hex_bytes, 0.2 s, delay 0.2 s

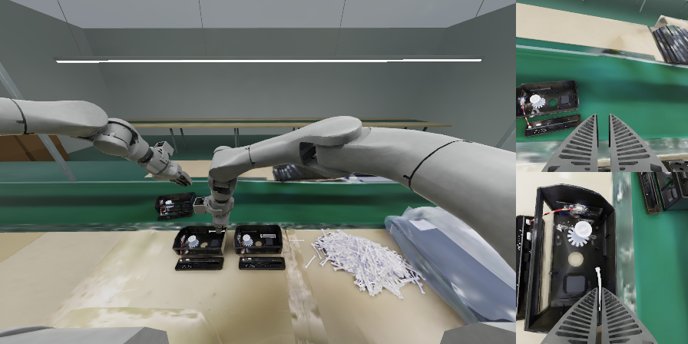R -176 543 475, -20 95 23, 0 -24 97, 4. L -333 368 596, 15 81 57, 98 -17 -3, 19. Base. Camera 595, 0 46 89, 100 0 0

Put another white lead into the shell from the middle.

8097F984D800800800FFF800800800800800800D48800800800
